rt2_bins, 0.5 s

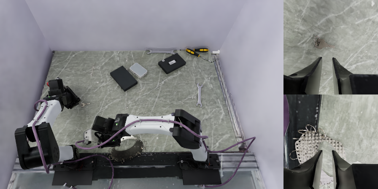R 77 125 68, -8 39 -92, 98 19 -1, 17. L 308 324 76, 60 -2 -80, 53 -74 42, 19. Camera -175 7 957, 51 -3 -86, -1 -100 3

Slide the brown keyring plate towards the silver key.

0 128 128 128 128 128 128 204 131 132 119 120 132 145 198
